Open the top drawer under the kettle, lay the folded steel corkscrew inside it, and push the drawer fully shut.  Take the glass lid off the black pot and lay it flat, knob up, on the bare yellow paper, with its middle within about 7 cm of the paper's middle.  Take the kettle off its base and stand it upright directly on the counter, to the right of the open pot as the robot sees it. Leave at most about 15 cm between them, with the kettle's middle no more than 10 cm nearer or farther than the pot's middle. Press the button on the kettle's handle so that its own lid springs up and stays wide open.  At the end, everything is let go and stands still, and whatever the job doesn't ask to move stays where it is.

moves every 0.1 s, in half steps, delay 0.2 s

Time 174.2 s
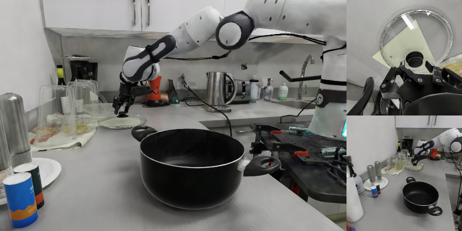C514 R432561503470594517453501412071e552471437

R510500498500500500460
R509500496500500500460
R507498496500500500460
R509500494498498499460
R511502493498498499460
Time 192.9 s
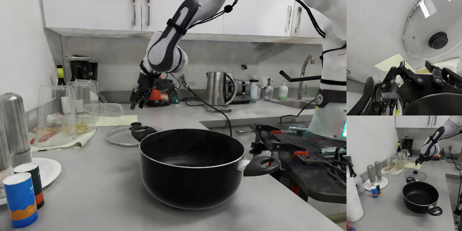C514 R456549475461591514463499407071e562425427

R450528577509490510500
R447528578507490513500
R444542585507492511500
R445554587506492509500
R451554569506494507500
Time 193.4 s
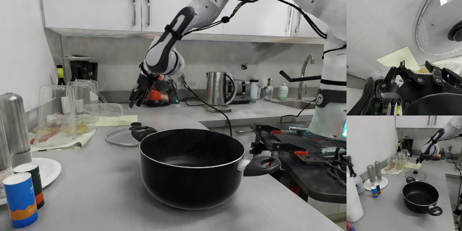C514 R451550488456589514468499405071e562431437

R450560559503496505500
R454560548
R454558542
R462548532
R468546528
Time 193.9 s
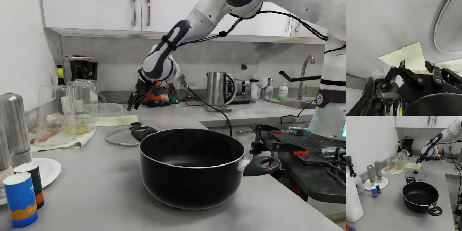C514 R445556499453587514470499405071e561443444

R471542525
R475540524
R479538523
R480538521
R482536521
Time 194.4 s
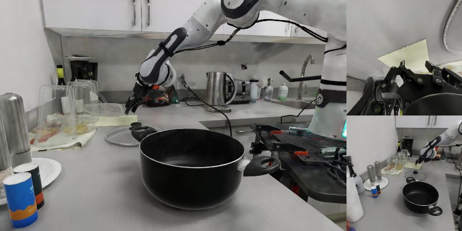C514 R441561503452587514470499404071e559451446

R482536519
R484534518
R487530513
R490528511
R492524508
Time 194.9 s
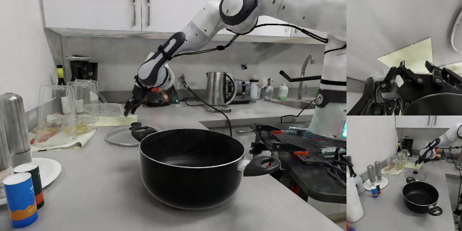C514 R440563506452587514470499404071e558456446

R493522506
R495522505
R495522505
R497520505
R497514505
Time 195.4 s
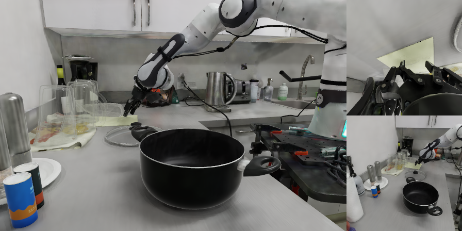C514 R439564506452587514471499404071e558458447

R497506503
hold
R498496499
R500496498
hold
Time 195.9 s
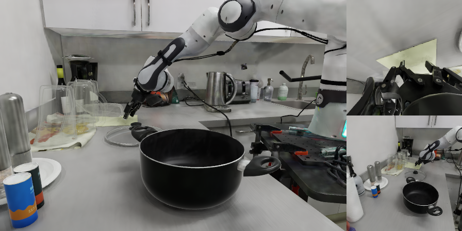C514 R438567507452587514471500404071e558461447

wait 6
R502506500
R502514500
R502522500
R502530500
R500532500
R497532503
